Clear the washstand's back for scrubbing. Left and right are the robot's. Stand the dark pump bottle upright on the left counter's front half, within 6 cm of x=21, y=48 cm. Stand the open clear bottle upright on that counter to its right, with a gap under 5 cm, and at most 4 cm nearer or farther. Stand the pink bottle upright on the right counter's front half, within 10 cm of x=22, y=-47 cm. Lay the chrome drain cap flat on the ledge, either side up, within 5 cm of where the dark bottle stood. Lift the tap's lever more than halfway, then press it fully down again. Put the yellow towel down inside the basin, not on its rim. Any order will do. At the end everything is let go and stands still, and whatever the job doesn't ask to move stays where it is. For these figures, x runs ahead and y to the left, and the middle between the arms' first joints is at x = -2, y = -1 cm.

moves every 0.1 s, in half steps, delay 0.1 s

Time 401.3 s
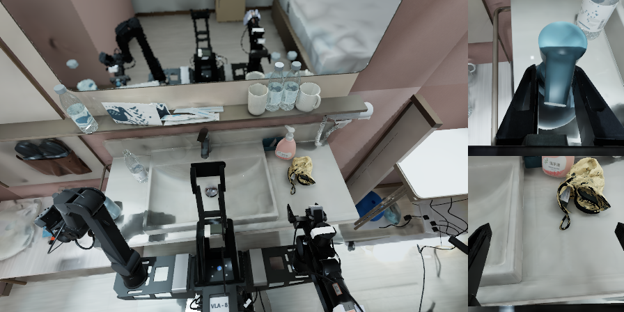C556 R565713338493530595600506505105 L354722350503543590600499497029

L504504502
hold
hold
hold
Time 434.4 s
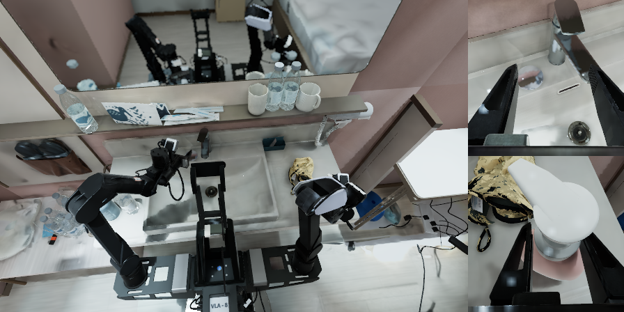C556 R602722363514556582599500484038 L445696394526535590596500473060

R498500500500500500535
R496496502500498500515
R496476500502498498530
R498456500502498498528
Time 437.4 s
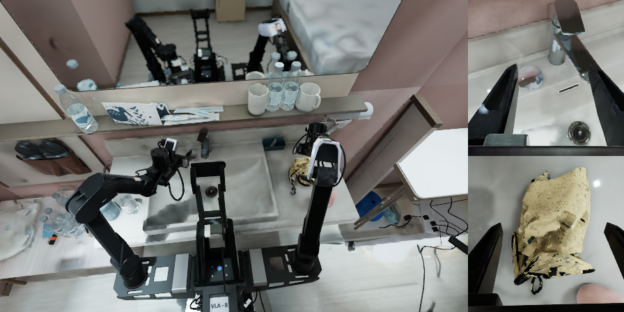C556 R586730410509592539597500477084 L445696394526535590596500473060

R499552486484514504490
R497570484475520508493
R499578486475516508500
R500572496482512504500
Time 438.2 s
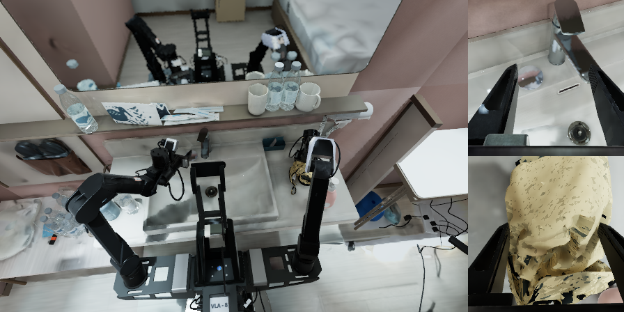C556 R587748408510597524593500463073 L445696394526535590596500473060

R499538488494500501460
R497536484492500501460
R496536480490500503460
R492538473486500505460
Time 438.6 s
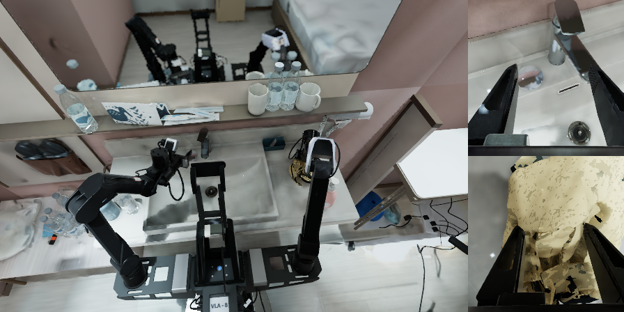C556 R588748411511595529593500462047 L445696394526535590596500473060

R491538471486500505460
R493538471486500505460
R493538471486500505460
R491538471486500505490
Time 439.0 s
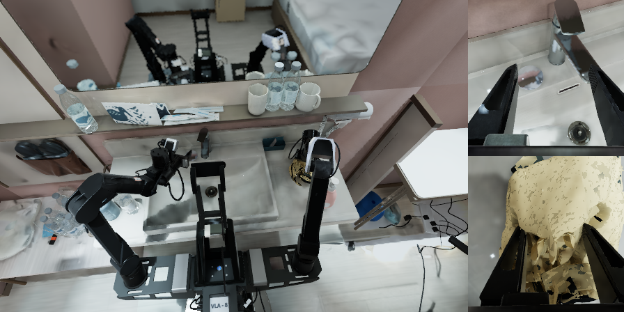C556 R588748411512595529593500462045 L445696394526535590596500473060

R491538471486500505490
R491538471486500505490
R491538471486500505490
R491528471486500505490
R491518471486500505490
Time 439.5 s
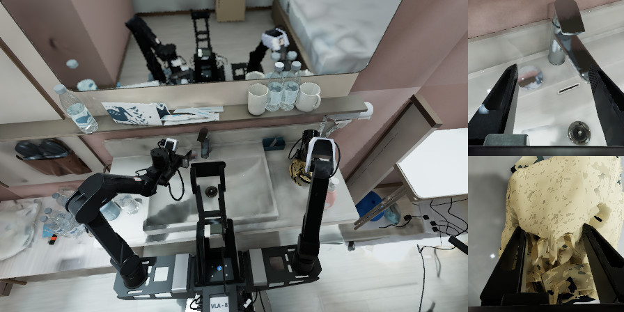C556 R588748411512595529593500462045 L445696394526535590596500473060

R491510471486500505490
R492500473487500505490
R492492477489500505490
R494484483492500503490
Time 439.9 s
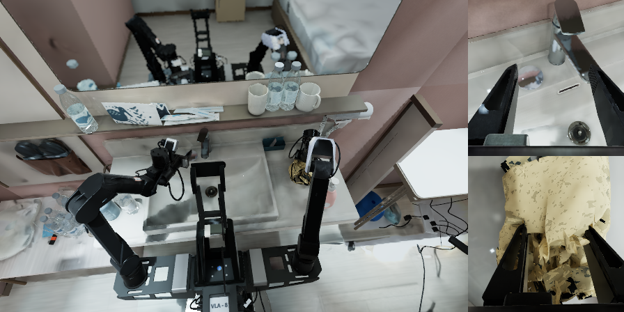C556 R587747409510596525593500462043 L445696394526535590596500473060

R495468489
R495452493
R490422497
R488398499
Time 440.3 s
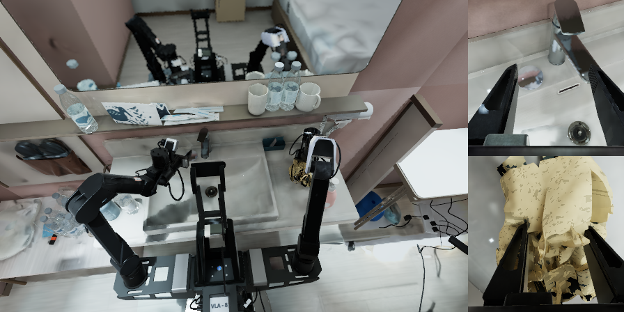C556 R586743405509598519593499462042 L445696394526535590596500473060

R488390501508498499490
R490394501508498499490
R492420499
R494442501
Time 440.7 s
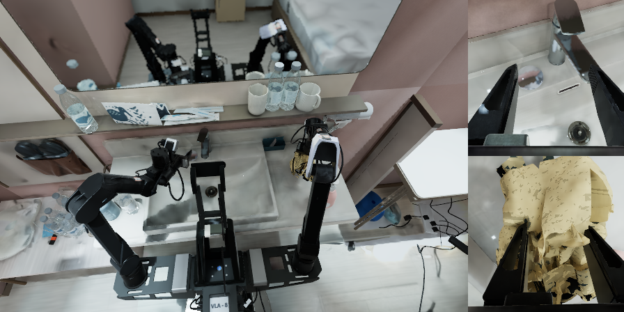C556 R583726405509597521593500463042 L445696394526535590596500473060

R496468500
R498484500
R500492500
R500494500
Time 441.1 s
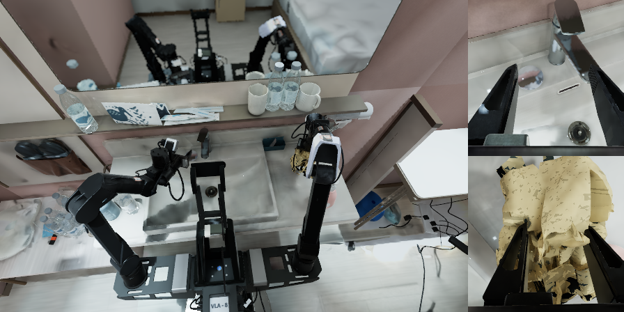C556 R583721405509597522593500463042 L445696394526535590596500473060

R500494500
R500494500
R500494500
R500496500
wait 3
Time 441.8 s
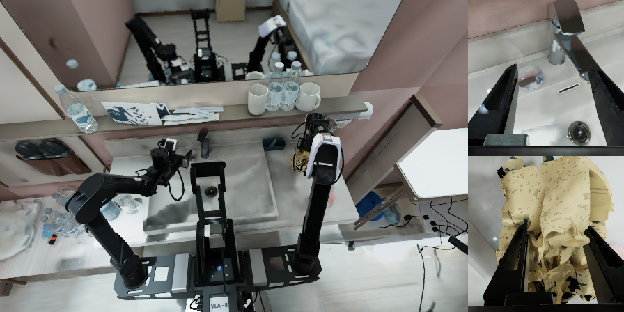C556 R583720405509597522593500463042 L445696394526535590596500473060

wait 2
R482494496500494500490
R467488491500488500490
R431474484500476500490
R410464478500468500490
R380454473500458502490
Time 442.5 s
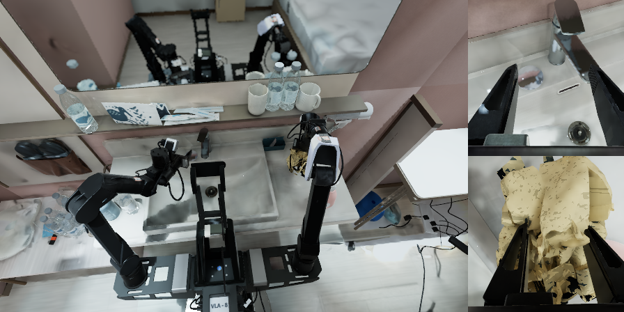C556 R575718403507597523596499472042 L445696394526535590596500473060

R368452468502454502490
R356462469502450502490
R354474466502450500490
R352490466502450502490
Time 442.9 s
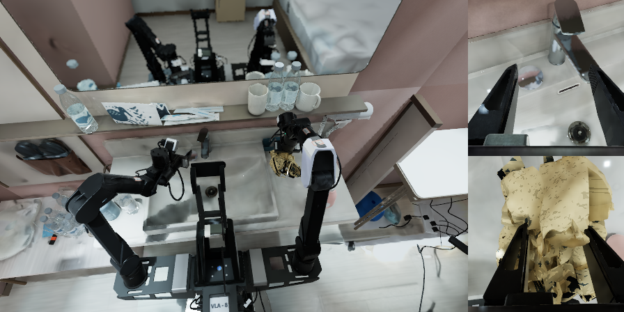C556 R550710397500597524600499502042 L445696394526535590596500473060

R351500466500450502490
R352504466498452500490
R351510466498452500490
R358532469496454500490
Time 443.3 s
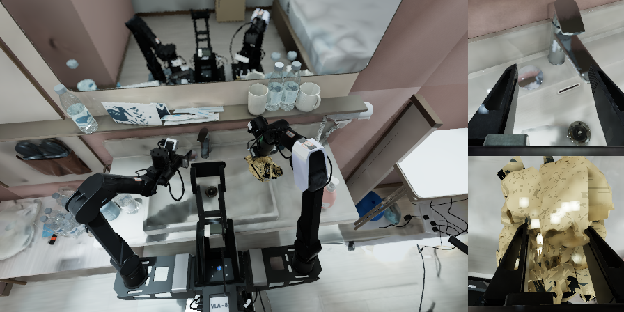C556 R523708391492597524594500533042 L445696394526535590596500473060

R366550470496458500490
R394584474496468498490
R412608478496476498490
R444638479494488495490
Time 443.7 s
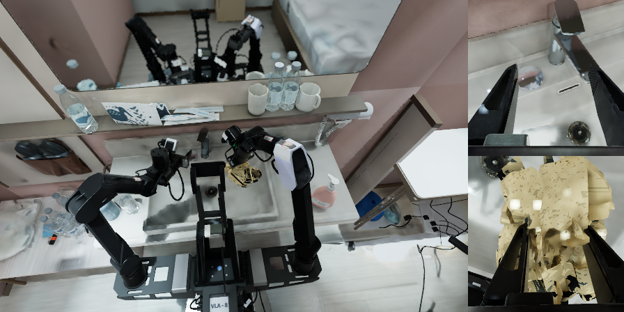C556 R499716386484596522583501555042 L445696394526535590596500473060

R463654483497494494490
R478650482495496493490
R484640480495496493490
R489610487496498496490
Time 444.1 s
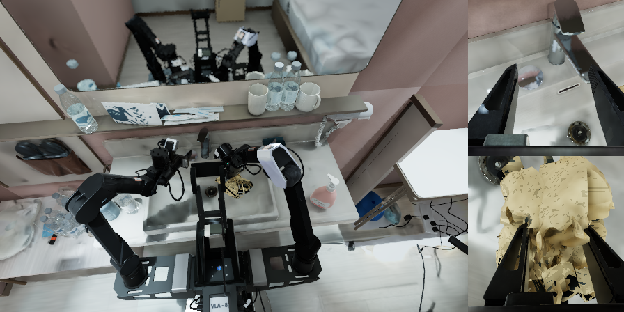C556 R492741384485596522581500558042 L445696394526535590596500473060

R495588487
R499568492
R503556494
R505536494
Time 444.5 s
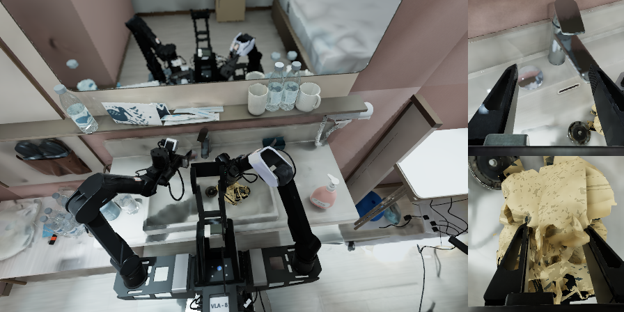C556 R490755383485597521581500559041 L445696394526535590596500473060

R505522492
R502512496
R502510496
R502510496
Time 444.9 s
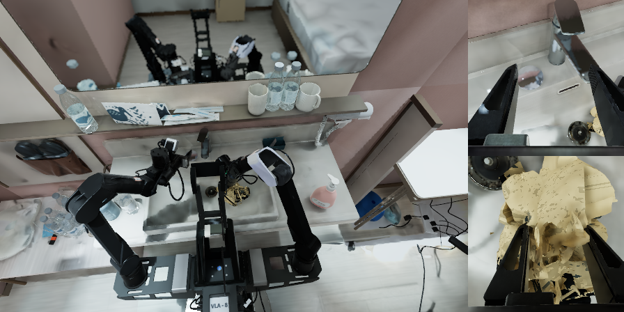C556 R490757383486597521581499559041 L445696394526535590596500473060

R502508496
R502508496
R502506498
R502504498
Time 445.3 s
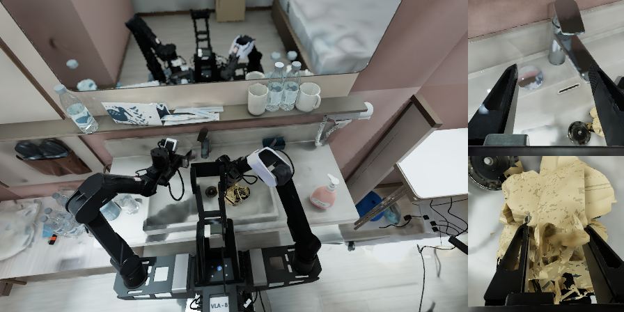C556 R490758383485597521581500559041 L445696394526535590596500473060

hold
R502502498498500500540
R502502498498500500540
R502500500500500500534
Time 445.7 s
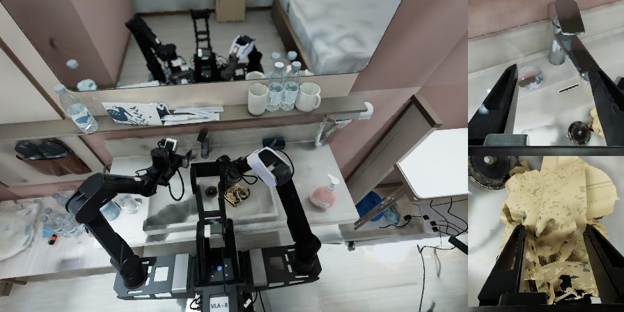C556 R490758383485597520581500559056 L445696394526535590596500473060

R500496502500500500514
R500478498500500500506
R502464496
R507432491504500502511
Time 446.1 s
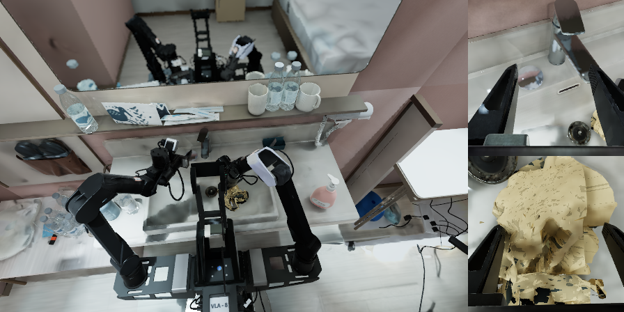C556 R491758382487598518581500559083 L445696394526535590596500473060

R507402491506502505509
R517372490513500511508
R529356491522500518500
R537364491526502521500
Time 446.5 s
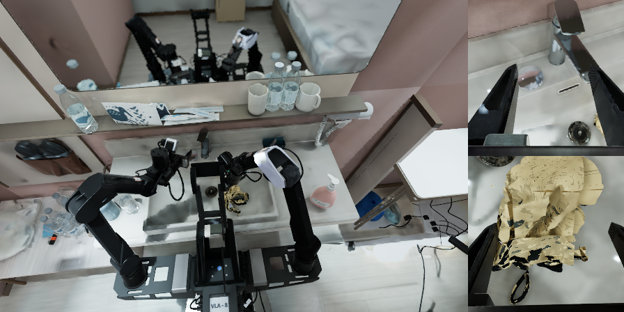C556 R495744379486597520581499559094 L445696394526535590596500473060

R539378492526500523500
R529410495520500518500
R522432496515502513500
R510458501509502509500
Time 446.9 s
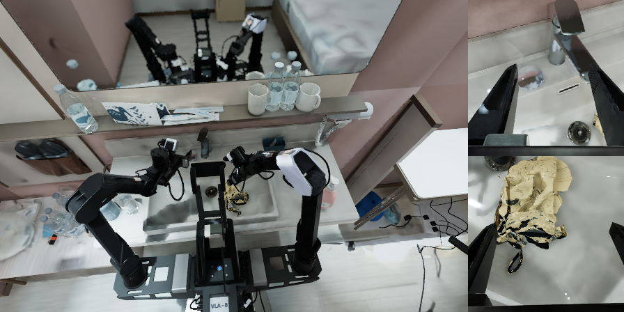C556 R502726377477592532581500559095 L445696394526535590596500473060

R502478500506500505500
R498488500
R498492500
R498492500
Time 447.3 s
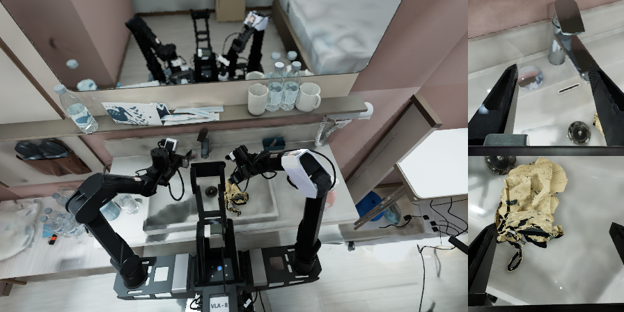C556 R503724377476591534581500559095 L445696394526535590596500473060

R498490502
R498492500
R498496500
hold
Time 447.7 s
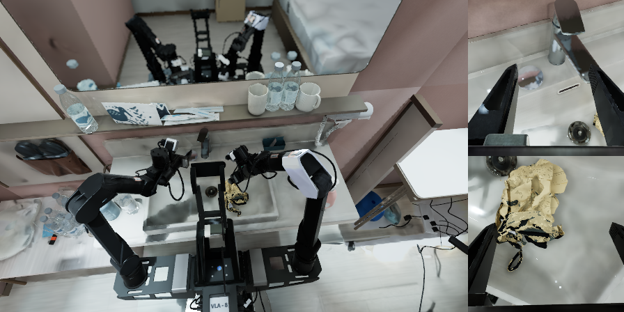C556 R502723377475590535581500559095 L445696394526535590596500473060

hold
hold
hold
hold
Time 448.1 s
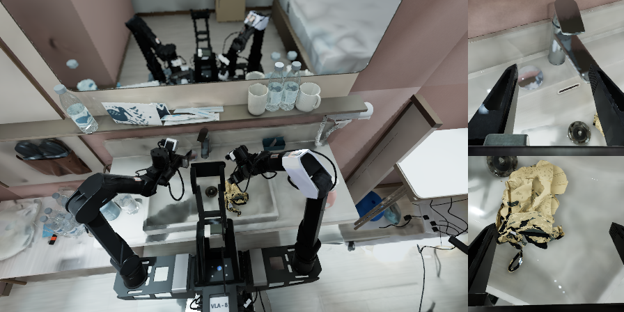C556 R502723377475590535581500559095 L445696394526535590596500473060

hold
hold
hold
hold
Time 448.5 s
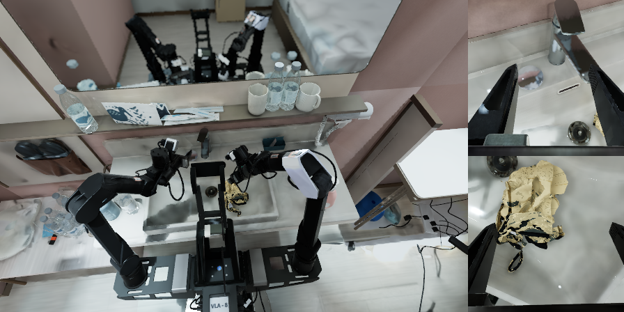C556 R502723377475590535581500559095 L445696394526535590596500473060

hold
hold
hold
hold
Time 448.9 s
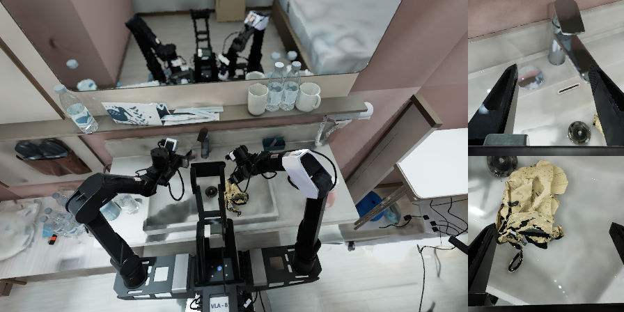C556 R502723377475590535581500559095 L445696394526535590596500473060

done
